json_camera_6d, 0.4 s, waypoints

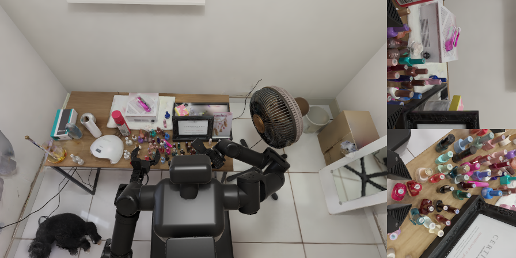R 17 168 1330, -37 12 92, 69 -63 36, 38. L -271 108 1354, 9 -69 71, 99 11 -2, 108. Camera 1361, 0 -49 -87
{"right": {"position": [0.017, 0.168, 1.330], "rotation": [-0.627, -0.765, -0.147, 0.688, -0.632, 0.356], "gripper": 0.038}, "left": {"position": [-0.271, 0.108, 1.354], "rotation": [0.066, -0.711, -0.700, 0.993, 0.113, -0.021], "gripper": 0.108}}

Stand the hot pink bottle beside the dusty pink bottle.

{"right": {"position": [0.015, 0.193, 1.376], "rotation": [-0.626, -0.765, -0.150, 0.688, -0.632, 0.355], "gripper": 0.038}, "left": {"position": [-0.271, 0.108, 1.354], "rotation": [0.066, -0.711, -0.700, 0.993, 0.113, -0.021], "gripper": 0.108}}
